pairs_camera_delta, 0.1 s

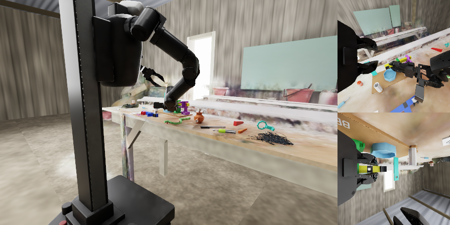R 36 -81 1406, 9 -17 98, 1 -99 -17, 24. L -54 -230 1366, 78 51 37, -58 81 8, 38. Camera 258, 0 -98 -18

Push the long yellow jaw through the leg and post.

R: position x=+2 y=+0 z=-2 rotation rx=+0.0 ry=+0.1 rz=-0.1 grip=-14 | L: position x=+0 y=+0 z=+0 grip=+1
